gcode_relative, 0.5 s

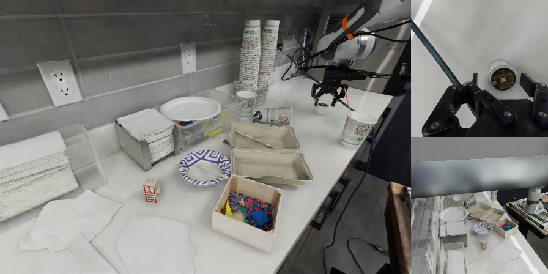R 385 -538 46, -3 0 -100, 91 41 -3, 73. Camera 388 501 432, 45 -71 -54, -84 -54 0

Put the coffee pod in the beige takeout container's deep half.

G91 G1 X-0.5 Y0.4 Z-2.5 A0.1 B0.2 C0.2 S33.5
